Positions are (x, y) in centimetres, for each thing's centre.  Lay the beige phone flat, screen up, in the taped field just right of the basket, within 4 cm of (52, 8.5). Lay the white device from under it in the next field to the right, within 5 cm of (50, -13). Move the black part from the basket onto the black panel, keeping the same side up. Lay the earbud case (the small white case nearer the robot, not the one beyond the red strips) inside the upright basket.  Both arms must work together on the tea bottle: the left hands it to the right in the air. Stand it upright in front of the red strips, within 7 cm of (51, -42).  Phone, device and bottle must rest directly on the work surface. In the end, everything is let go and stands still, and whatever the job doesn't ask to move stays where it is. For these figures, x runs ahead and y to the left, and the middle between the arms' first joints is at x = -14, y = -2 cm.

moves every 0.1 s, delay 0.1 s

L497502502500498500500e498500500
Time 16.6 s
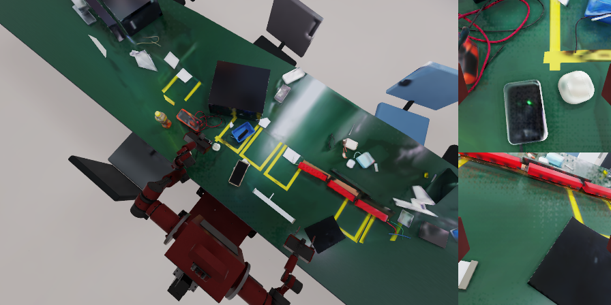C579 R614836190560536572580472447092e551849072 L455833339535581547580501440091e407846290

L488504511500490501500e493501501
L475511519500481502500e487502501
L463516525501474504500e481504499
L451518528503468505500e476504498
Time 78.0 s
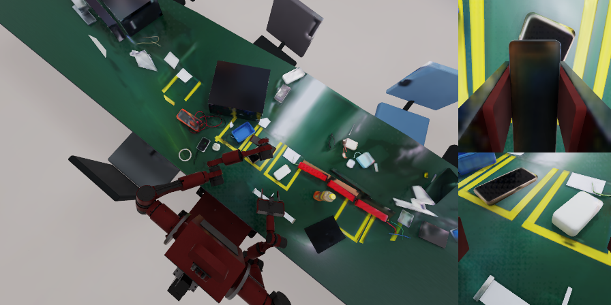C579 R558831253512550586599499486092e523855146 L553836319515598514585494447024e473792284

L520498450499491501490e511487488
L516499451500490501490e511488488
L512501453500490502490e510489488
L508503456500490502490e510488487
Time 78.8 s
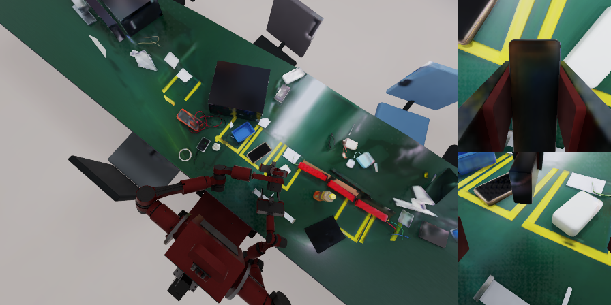C579 R558831253512550586599499486092e523855146 L561837283506598518597499476023e481783275

L499504478501493501490e505493491
L499503483502494501490e504494492
L499502488502496501490e503495494
L499501493e502497497
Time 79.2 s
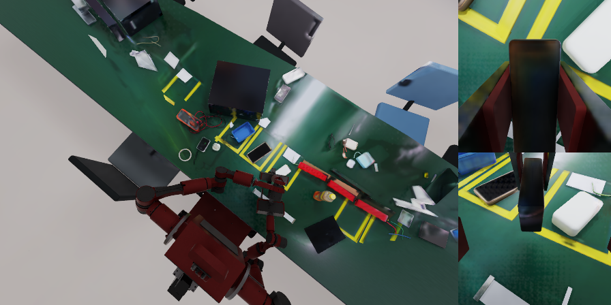C579 R558831253512550586599499486092e523855146 L560839275503598521599500484023e482781272

L500500497e501500499
hold
hold
hold
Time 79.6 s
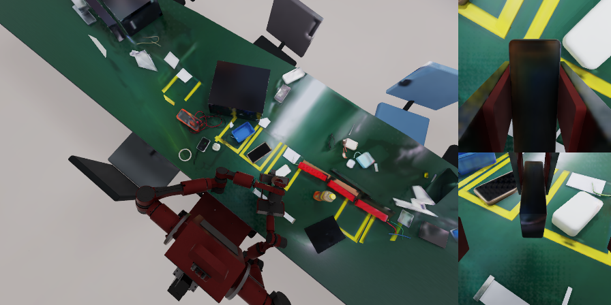C579 R558831253512550586599499486092e523855146 L561839275503598521599501484023e483781271

hold
R501507514e501499503
R503522537e502498508
R502525541e503498509
R500513520e502499505
R500502504
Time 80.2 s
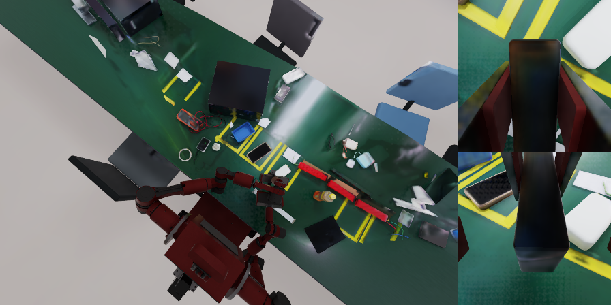C579 R559839265512550586599499486092e524854148 L561839275503598521599501484023e483781271

hold
hold
hold
R500501500500500500460
R500501500500500500460
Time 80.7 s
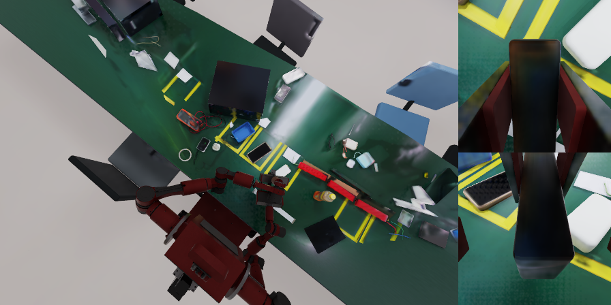C579 R559839265512550586599499486070e524854148 L561839275503598521599501484023e483781271

R500500500500500500460
R500500500500500500460
R500500500500500500461
R500500500500500500476
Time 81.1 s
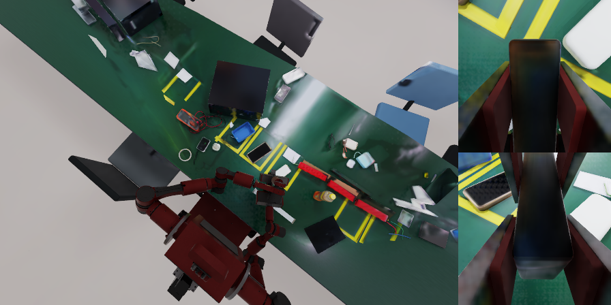C579 R559839265513550586599500486024e524854148 L560839275503598521599501484023e483781271

R500500500500500500477
R500500500500500500477
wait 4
L500500500500499500540
L500500500500499500540
L500500500500500500540
